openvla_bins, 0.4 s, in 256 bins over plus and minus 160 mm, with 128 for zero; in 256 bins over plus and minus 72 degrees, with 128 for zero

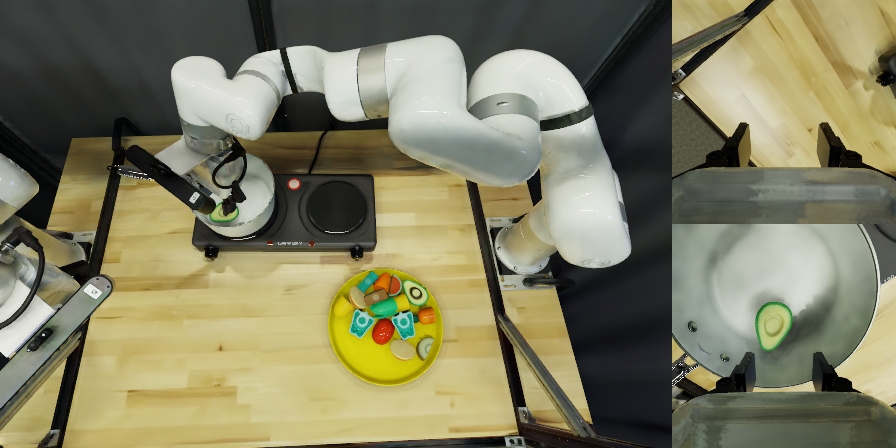R -238 -47 790, -15 58 80, 79 55 -25, 54. L -399 139 592, -1 40 92, 57 -75 33, 59. Camera 886, 1 -40 -91

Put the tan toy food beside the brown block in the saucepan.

192 159 113 135 142 143 193 128 128 128 128 128 128 171
